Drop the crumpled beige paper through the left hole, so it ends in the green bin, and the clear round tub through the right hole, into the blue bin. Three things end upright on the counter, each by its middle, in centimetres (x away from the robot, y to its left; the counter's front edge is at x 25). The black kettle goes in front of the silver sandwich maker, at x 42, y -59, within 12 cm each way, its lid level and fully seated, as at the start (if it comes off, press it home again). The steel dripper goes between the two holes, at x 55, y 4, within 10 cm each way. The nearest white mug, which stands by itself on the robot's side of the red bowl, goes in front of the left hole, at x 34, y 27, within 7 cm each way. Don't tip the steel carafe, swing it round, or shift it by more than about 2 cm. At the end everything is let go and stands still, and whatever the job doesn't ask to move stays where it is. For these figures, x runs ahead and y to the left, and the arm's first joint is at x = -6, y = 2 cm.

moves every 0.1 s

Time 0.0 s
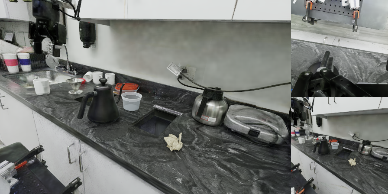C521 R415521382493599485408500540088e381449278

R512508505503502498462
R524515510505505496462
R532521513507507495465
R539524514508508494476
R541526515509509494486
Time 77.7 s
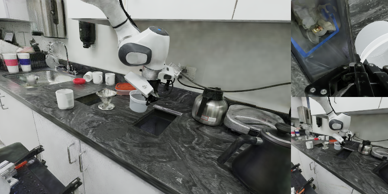C521 R509572414496592539431469566003e428448337

R530501478512498509497
R534505477512498509497
R536508476512499510497
R537510477512499509497
R535517482511499508497
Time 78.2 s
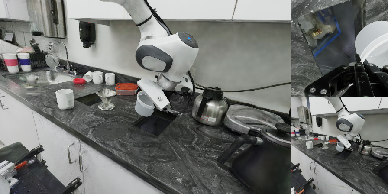C521 R518572401484586549436453561003e435450333

R530521488510499506497
R524521497508499504497
R518522504506499502497
R514521508505499500497
R511519510504499499497
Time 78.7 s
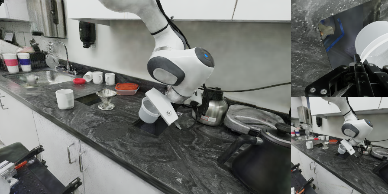C521 R522579397479582553439447558003e443455333

R511516509504500499497
R511515509504500499497
R511514509503500498497
R512515508503500498497
R512515508503500498497
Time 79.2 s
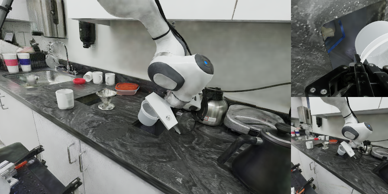C521 R521583397478582553439446558003e445456334

R512513508503501498497
R513511508503501497497
R513508508503501497497
R513506508503501497497
R513506508503501497497
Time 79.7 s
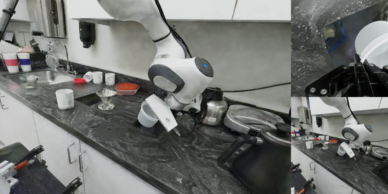C521 R522584397478582553439446557003e446457335

R512506508503501497497
R510506507502501498497
R507505504
R505503502
R503500500
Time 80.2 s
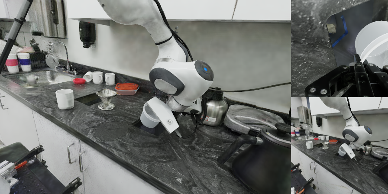C521 R525586399480581555438446557003e448459335

hold
R499498499
R498498500
R497498500
R497498500
R497499499
R498499499
R498499499
R498499499
R498499499500500500540
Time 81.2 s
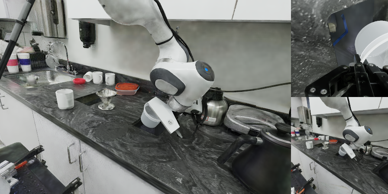C521 R525586400480581555438446557005e448459335

R498499499500500500540
R498499499500500500540
R498499499500500500540
R498499499500500500540
R498499499500500500540
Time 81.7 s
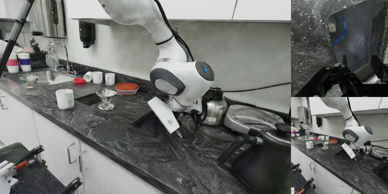C521 R525586400480581555438446557050e448459335

R498499499500500500540
R499499499500500500533
R499500500500500500524
R500500500500500500514
hold
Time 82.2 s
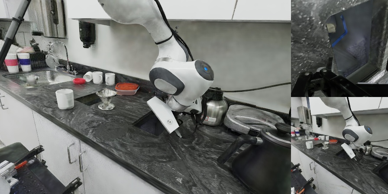C521 R524585399480581555438446557088e447459335

hold
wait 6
R505484488
R509467477
R512451466
R512441459
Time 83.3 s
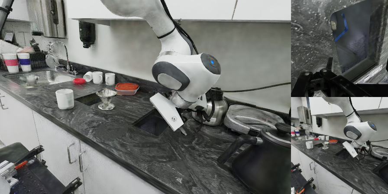C521 R528578394481581556437446556088e445456332

R512438456
R510439456
R506458470
R503477482498500502500
R500494493497499503500
